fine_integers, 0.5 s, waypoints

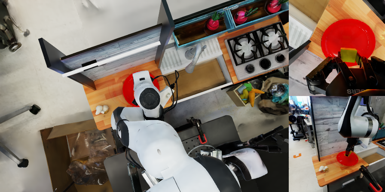R 577 64 175, 19 4 -98, -63 77 -9, 42. Camera 494 77 1248, 4 -2 -100, -30 -95 0
57713,6392,17478,-10085,27686,-436,4240

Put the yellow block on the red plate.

57462,6262,13678,-10067,27715,-483,246
